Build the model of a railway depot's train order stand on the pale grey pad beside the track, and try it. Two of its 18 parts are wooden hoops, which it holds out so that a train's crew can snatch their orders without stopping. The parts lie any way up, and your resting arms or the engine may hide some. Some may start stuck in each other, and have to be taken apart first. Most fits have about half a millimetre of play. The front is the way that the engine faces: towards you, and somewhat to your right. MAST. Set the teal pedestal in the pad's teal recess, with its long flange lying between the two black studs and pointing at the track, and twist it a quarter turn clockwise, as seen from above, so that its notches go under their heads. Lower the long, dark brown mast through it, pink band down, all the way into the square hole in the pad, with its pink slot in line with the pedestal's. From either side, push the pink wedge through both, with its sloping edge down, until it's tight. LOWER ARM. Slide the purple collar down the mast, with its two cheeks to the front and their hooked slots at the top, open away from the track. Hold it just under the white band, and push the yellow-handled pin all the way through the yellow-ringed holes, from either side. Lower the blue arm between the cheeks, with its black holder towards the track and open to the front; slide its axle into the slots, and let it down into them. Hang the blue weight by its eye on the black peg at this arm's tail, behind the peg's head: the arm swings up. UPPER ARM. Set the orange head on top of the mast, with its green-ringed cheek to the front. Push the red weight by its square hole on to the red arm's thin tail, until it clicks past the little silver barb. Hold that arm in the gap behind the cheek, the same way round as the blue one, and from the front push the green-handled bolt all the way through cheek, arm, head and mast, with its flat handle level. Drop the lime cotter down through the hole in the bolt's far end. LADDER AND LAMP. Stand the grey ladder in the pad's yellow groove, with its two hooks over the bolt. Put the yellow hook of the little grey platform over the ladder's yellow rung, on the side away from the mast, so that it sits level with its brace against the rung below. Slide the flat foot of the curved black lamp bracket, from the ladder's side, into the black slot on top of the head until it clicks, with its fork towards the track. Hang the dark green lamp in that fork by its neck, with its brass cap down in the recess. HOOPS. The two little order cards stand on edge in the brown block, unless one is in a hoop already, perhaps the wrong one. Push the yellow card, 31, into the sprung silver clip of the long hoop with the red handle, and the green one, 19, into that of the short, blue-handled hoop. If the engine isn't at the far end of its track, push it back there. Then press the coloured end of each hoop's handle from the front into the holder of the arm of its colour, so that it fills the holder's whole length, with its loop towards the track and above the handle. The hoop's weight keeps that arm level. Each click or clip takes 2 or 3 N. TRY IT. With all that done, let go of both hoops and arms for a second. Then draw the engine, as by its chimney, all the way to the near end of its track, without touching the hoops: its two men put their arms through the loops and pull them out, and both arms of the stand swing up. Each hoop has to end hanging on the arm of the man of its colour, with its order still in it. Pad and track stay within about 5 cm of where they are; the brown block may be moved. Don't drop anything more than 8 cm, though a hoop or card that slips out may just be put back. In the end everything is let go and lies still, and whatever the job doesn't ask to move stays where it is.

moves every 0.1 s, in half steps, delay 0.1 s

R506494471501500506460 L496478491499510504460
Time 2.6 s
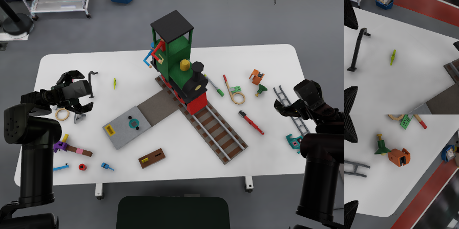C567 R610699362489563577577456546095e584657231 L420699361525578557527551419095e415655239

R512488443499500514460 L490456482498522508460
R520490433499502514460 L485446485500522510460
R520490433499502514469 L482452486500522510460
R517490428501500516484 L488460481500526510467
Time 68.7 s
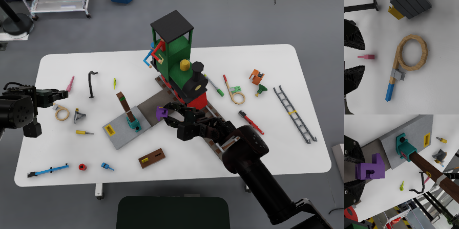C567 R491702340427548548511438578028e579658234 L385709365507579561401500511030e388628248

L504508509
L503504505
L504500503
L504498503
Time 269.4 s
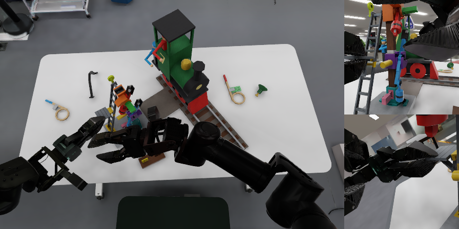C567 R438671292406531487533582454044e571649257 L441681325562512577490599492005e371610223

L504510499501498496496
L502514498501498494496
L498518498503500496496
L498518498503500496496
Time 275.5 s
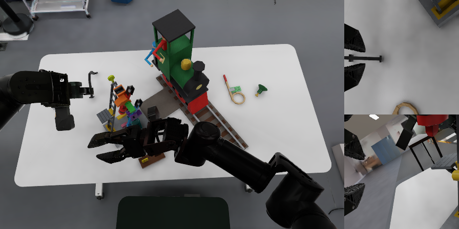C567 R438671292406531487533582454044e571649257 L413702360500589545400503495022e389613260

L500512510
L498510510500500502500
L498510512499500504500
L500510512
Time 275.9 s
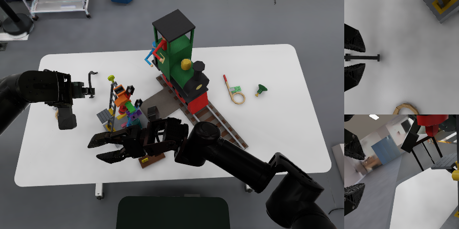C567 R438671292406531487533582454044e571649257 L413705362498589545400501495022e392614262

L501506506
hold
hold
hold
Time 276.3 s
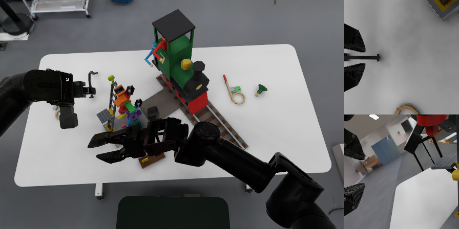C567 R438671292406531487533582454044e571649257 L413706363498590545400500495022e393615264

hold
L500510508
L500518510
L500520510
L498516508
L499512506
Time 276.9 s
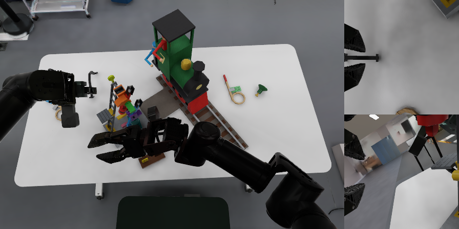C567 R438671292406531487533582454044e571649257 L413709365498589545400500495022e395616265

L499510506
L501512506
L501512506
L501512506
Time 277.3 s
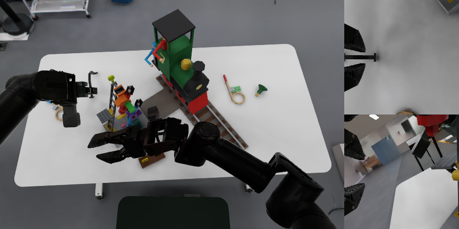C567 R438671292406531487533582454044e571649257 L413712366498589545400500495022e397616266

L499508504
hold
hold
hold
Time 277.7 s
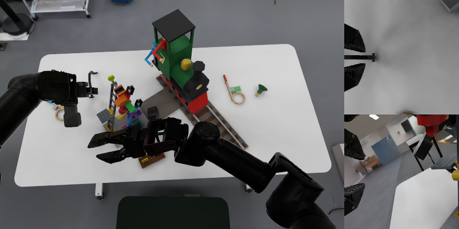C567 R438671292406531487533582454044e571649257 L413713366498590545400500495022e398617267

L502500500502502500478
L500500500500502500478
L500500498500500500485
L496502497500500500494
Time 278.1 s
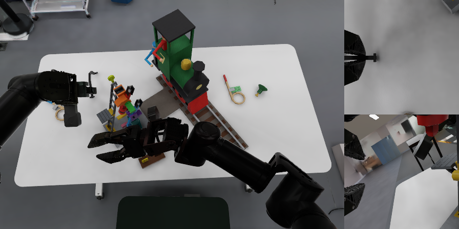C567 R438671292406531487533582454044e571649257 L413713367498589545400500496007e398617267

L502502498500500500494
L500502498500500500494
hold
hold
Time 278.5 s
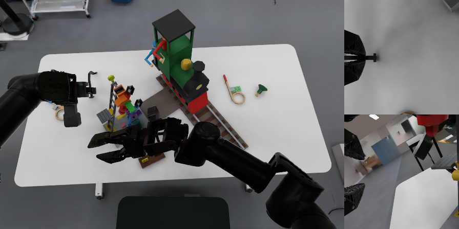C567 R438671292406531487533582454044e571649257 L413713367498589545400500496007e398617267

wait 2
R505504507516502493500 L502470498
R509508514529504486500 L503440496
R513506515531504486500 L511422494509508496494
R512506513529504488500 L521424486518518491494
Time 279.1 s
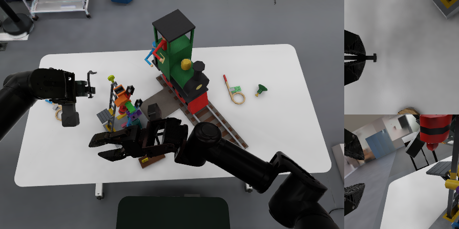C567 R439672294408537493537585464044e573648257 L414707365499589545400500497007e395615265

R510508510520504490500 L519448479516516493494
R509506508521504488500 L518452473515516495494
R510510512526504485500 L530444472518520491494
R507504507522502490500 L519452475516516493494
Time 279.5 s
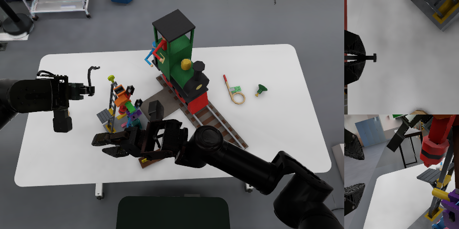C567 R441674297411546503544587477044e575647257 L419695360511583554401506510007e384611255

R508504510522502490500 L519454475517516495494
R511508515525504487500 L528446471520520494494
R508506510520502490500 L522454474516518493494
R509506508520502490500 L520454473516518493494
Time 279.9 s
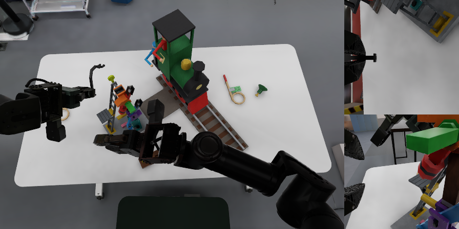C567 R442675299415551513550586491044e576647257 L425686354523576561403509524007e377607244

R511508515525504487500 L526446471518520493494
R508504510520504490500 L520454473515516495494
R509506508522502490500 L521454476518516493494
R510510512527504487500 L526448471520520492494
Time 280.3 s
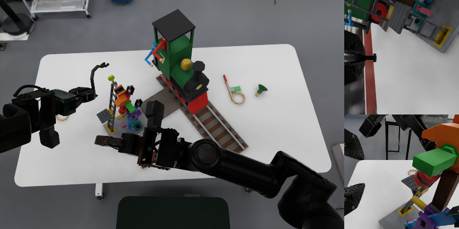C567 R444676302419555523557582503044e577647257 L430677349535567566408510538007e372603236

R509508508520502490500 L520458471513516495494
R507506506520502490500 L520458471513516495494
R511508515525504487500 L529446469520520492494
R507506507520502490500 L520458473515516495494
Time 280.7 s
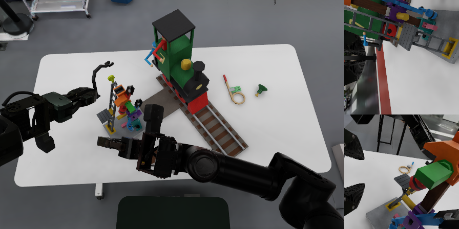C567 R446677304425556535563576515044e577647256 L436667343547557567415510551007e370599228

R507506507520502490500 L520460471515516495494
R510506512525504487500 L529448469520520492494
R507506507520504490500e494510491 L522460474516516493493
R505504507520502492500e492510488 L520460473513516495493
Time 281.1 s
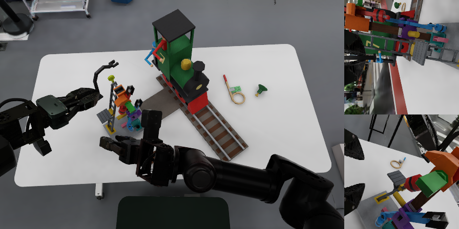C567 R448679307431556546570567525044e577647256 L442658337559546567423508563007e368595222

R506506509525504489500 L527448467518520493494
R505506507520504490500 L522456474516516493493
R502506500516502491500 L519466477513514495493
R505504507516502491500 L519466479513514495494
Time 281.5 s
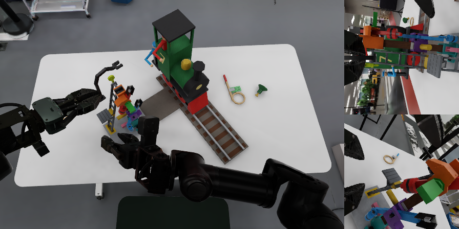C567 R450679309436553556575557533044e576649254 L447650331569536563431504573007e368593218

R503504507516502493500 L518466481511512496493
R503504507513502495500 L513474484509510496493
R502504502509500496500 L510478490509508498494
R504504503509500496500 L508490500504504499494
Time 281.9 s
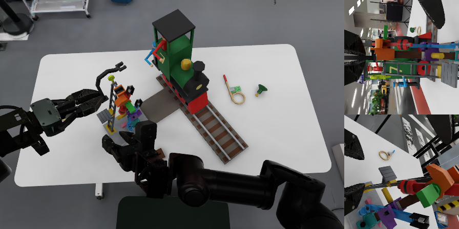C567 R450680310439550562578550537044e575649254 L451644327575529559438501579007e368592217

R505504507511502494500 L511494506
R505506507511502494500 L515494507504502499494
R501504504509502494500 L514494509
R503502505509502494500 L514494509504502499493
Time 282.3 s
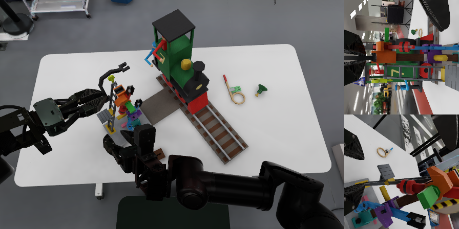C567 R451681311441547566580544540044e575650254 L453644327577527558440500580008e368593218

R501500504511502496500 L513494509
R501502504509500498500 L509494508
R500504500 L503494507
L501494504
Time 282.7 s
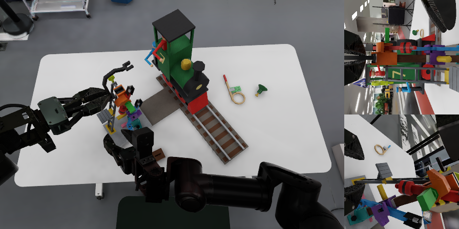C567 R452681312443545569581540542044e574650254 L456644328577527557440500580007e368594219

L499494504
L499494504
L499494504
L499496504
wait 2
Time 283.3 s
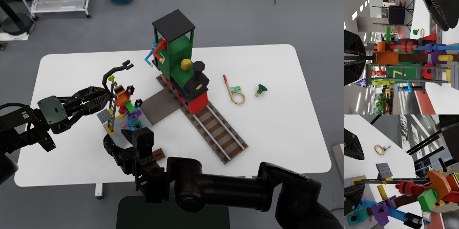C567 R452681312443545569581540542044e574650254 L456643328577526558440500580007e368594219

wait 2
L504500503
L509500508
L511500508
L511500508
L509500508
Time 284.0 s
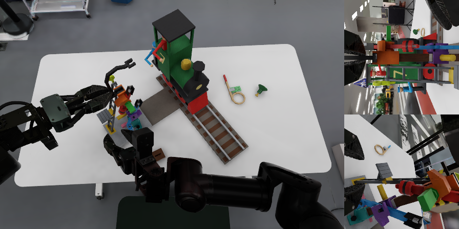C567 R452681312443545569581540542044e574650254 L457643330577526558440499580007e368595221

L511500506
L505500503
hold
hold
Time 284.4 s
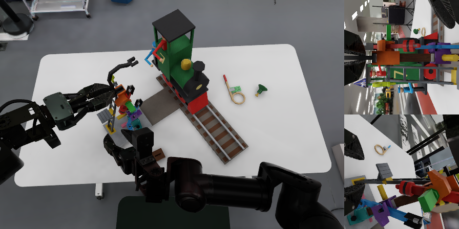C567 R452681312443545569581540542044e574650254 L459643331577526558440499580007e368596222

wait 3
L505500503
L511500506500502498494
L513500509
L513500509
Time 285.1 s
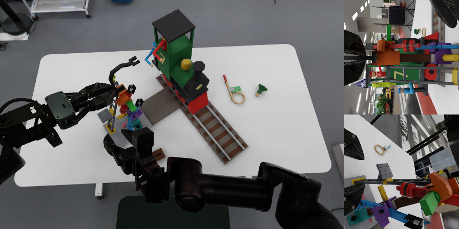C567 R452681312443545569581540542044e574650254 L460643331578526557441500580007e369597223

L509500506
L509500506
L511500508
L507500506
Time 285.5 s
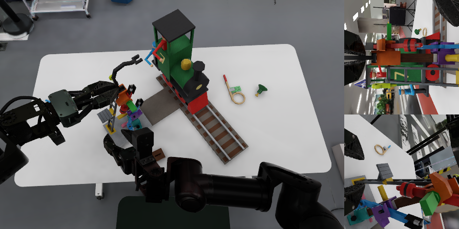C567 R452681312443545569581540542044e574650254 L462643333578526557441500581007e369598225

L507500506
L509500508
L509500506
L504500503
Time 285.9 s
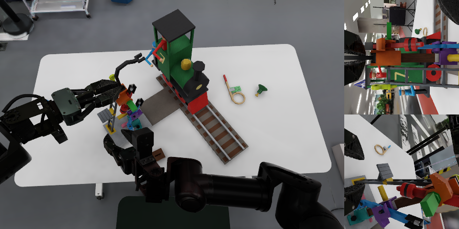C567 R452681312443545569581540542044e574650254 L463643334578526557441500581008e369599226

hold
hold
R527494510500490490487 L502500500500502500514
R555488521502480480487 L502500500500502500514
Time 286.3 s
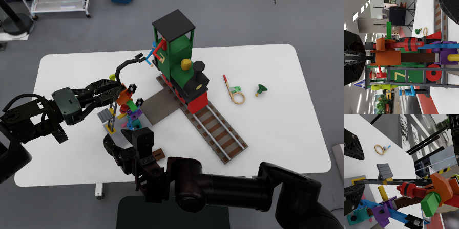C567 R452682311442546567581539543043e576649255 L463643334578526557441500581008e369599227

R551478531505486485489 L502500500500500500512
R551476531505486485495 L500500500500500500505
R557484522502478480500
R553480531505484485500
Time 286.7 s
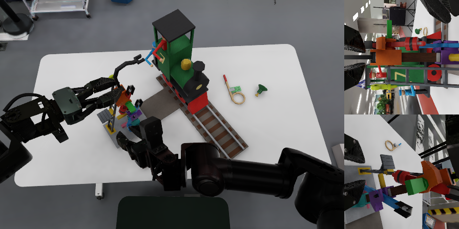C567 R462680314440553560579528555032e585640260 L463643334578526557441500581020e369599227

R552480533506484483500 L484494489
R557490522502478478500 L466488477
R549484529505486485500e529462510 L467492481
R549484529505486485500e527464508 L470486479491494494500
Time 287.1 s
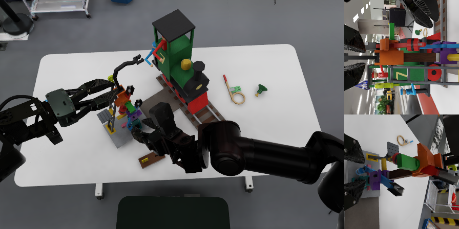C567 R473678319440560553574517565031e594629265 L460641332578526557442499581020e369597223

R557492522502478480500 L467474471482490486500
R549488529503486484500 L472480478486492491500
R552486535505486485500 L482486488484490489500
R557496522502476478500 L490486490479486483500
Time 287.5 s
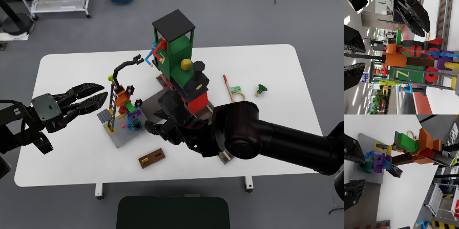C567 R482677323440566546566508575031e599621266 L454638327577526558437511577020e368592217

R553494531506486483500 L491490492484490487500
R549490530505486485500 L491492492484490487500
R559500520502478478500 L487494491477486483500
R552494527504486482500 L489496492484490489500
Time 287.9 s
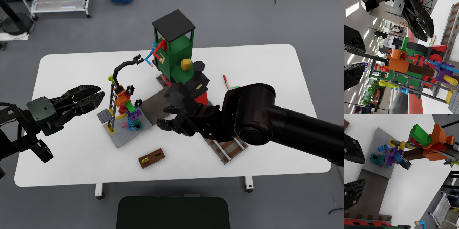C567 R492678326443573538555499584031e601613268 L453636326575526561433529569020e368589214

R549492529503486484500 L489496494484490489500
R559500522502478478500e507472504 L487498491479488483500
R550496527504486482500e506480501 L491498492484490487500
R546492524503484484500 L489498494484490487500
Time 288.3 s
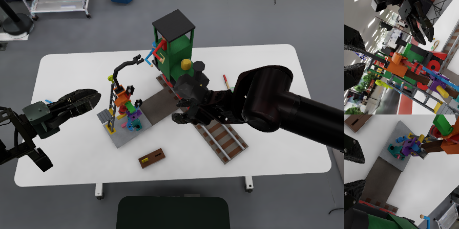C567 R503678331449580533543491590031e603606269 L451636324573526564432543559020e368587210

R558498524504478480500 L488500489477486483500
R550496525505486485500 L489500492482490488500
R549498522503484484500 L491500492484490489500
R559500522502478478500 L487500493479486483500
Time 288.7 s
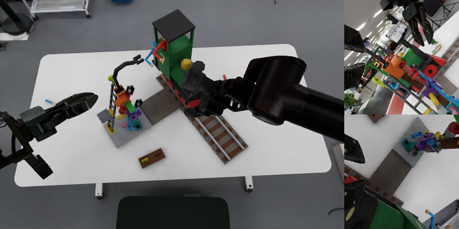C567 R513677335454584528530485594031e604601269 L449636323570528565433557548020e368585208

R550498525504486482500 L489502492484490487500
R547496522503484484500 L489506492482490486500
R559498522502478478500 L488512489477486483500
R552498523504486482500 L491510492484490489500
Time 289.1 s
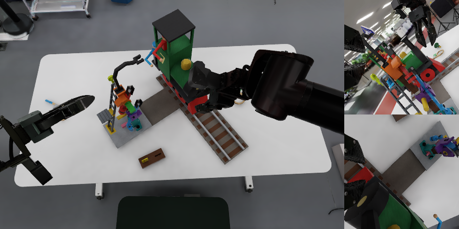C567 R523678338462590523514481597031e605596270 L447636321568529567437570534020e368583206

R549496522503484484500e502490498 L492518490482490486500
R561500523502478480500 L488528489477486483500
R549500522503486484500 L490526490482490488500
R549500520502486482500 L490540490482490486500
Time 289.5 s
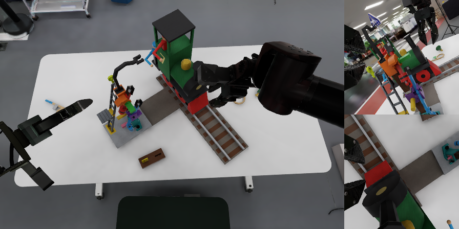C567 R534677343471593521498478598031e605592269 L445639320566531569442579519020e368583204

R559500522502478478500 L488560489477486483500
R547498522503484484500 L489550492482490488500
R537500518502488488500 L493552494487494491500
R541500519501484486500 L493564496489494492500
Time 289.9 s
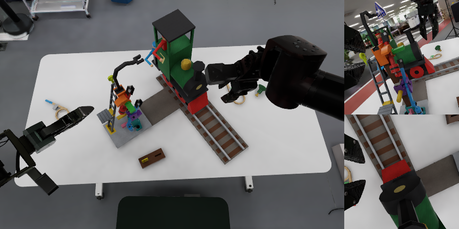C567 R543678347480596519484478596031e605590270 L443648318564533569448585506020e368584206

R551500521502482482500 L493580493487492491500
R532498515502490488500 L497552495493496494500
R528502514502490488500 L497554495495498497500
R535504517501484486500 L496564499495498497500
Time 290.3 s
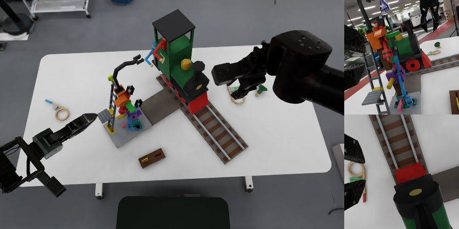C567 R552678350487597518472479594031e605588270 L442660317563534570453588500020e368588210

R547506520501482484500e498506502 L497582495493496496500
R532502515502490488500e500508500 L498552498
R528508512502490490500 L499554494495498497500
R538510516503484486500 L496562497496498497500
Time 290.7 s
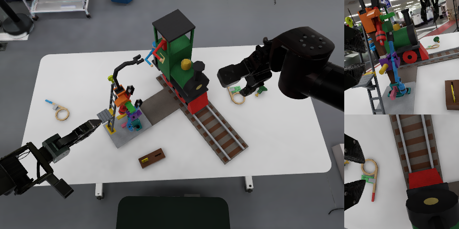C567 R559679353495598519461481590031e605589270 L442671317563535570455589496020e368594214

R549514520501484484500 L495582495495496497500
R530508512500490490500 L497554495
R530512514502490488500 L499554496494498499500
R537518518503484484500 L498562498495498497500
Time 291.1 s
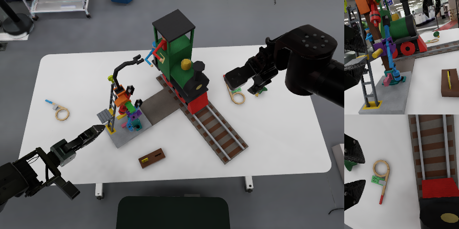C567 R567681356502598519451484586031e604589271 L442683317562536570456590493020e368600219

R545526519501482484500 L497578495495498497500
R528516512500488490500 L497554495
R530528512500488488500 L500550500496498497500
R539542518501484484500 L503558505496496497500
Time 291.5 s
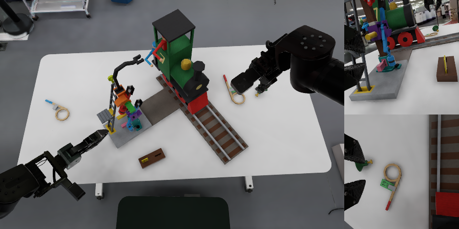C567 R575685359509597521441488580031e602590272 L441694317562536569458590491020e370606223

R547552518502482482500 L504572503495496497500
R545554518501482484500e482532510 L512550511
R540552516501484486500e482534510 L514530519
R532548513500488488500 L518516520
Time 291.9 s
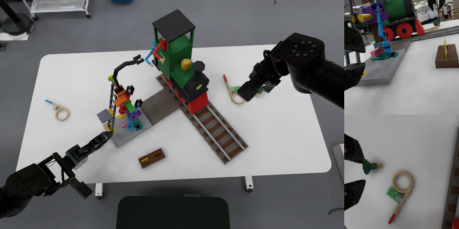C567 R585694363518595524430495571031e599594274 L443705318562536570460591488020e373614227

R522538511500490490500 L514510519
R511522506499494496500 L506506511
R505520505 L499502506
R503522507500498498500 L495500503
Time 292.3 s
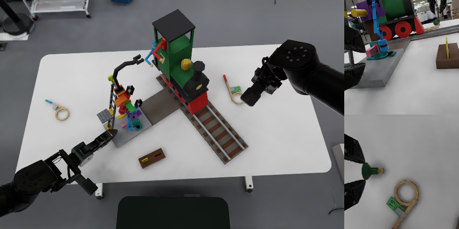C567 R589700365522594526426499567031e596598276 L446707321562536569460591488020e374616230

R503524505
R501522504
R501516506
R499516504
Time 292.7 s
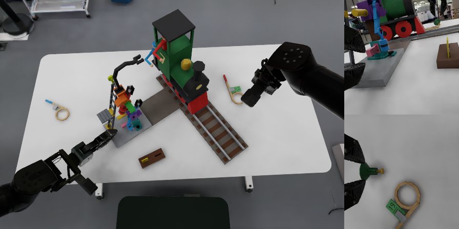C567 R591704366523594526426500567031e593600277 L446707321562536569460591488020e374616230

R499516504500498498500
R501516504
R500512502
R498506502
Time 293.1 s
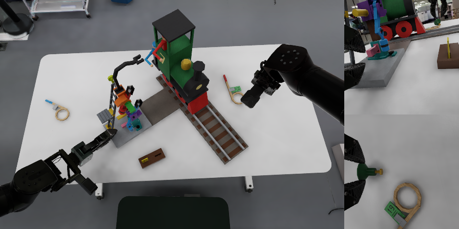C567 R592707367524594526425500567031e591602278 L446707321562536570460591488020e374616230

R496502501
R494502501
R494502501
R494502501
R496500501
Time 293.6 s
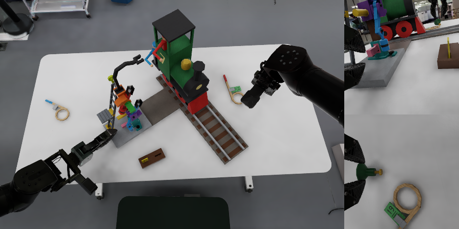C567 R592707367524594526425500566031e591602278 L445707321562536570460591488020e374616230

hold
hold
hold
L507502506500500500480
L512502511500500500480
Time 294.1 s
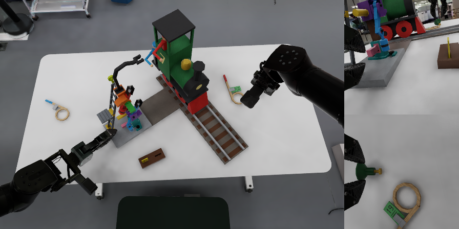C567 R592707367523594526425500566031e591602278 L445707321562537570460591488017e374616230

L518500512500500500487
L516498511
L513498507
L515498505
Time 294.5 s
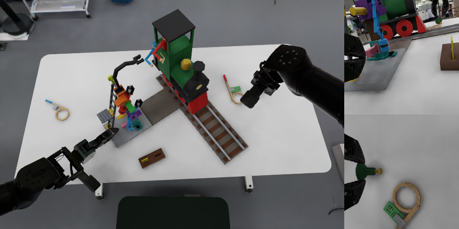C567 R592707367523594526425500566031e591602278 L447707324561537570459591488000e375617231

L515500505
L513498505
L513498507
L515500507
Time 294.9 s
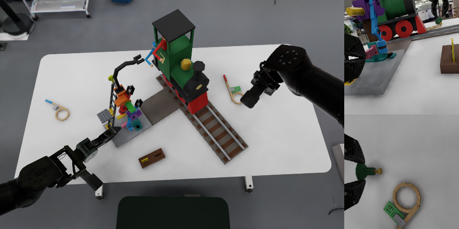C567 R592707367523594526425500566031e591602278 L449707325561537570459591487000e376618232

L513498505
L514496503
L514496503
L512496500
L514494501
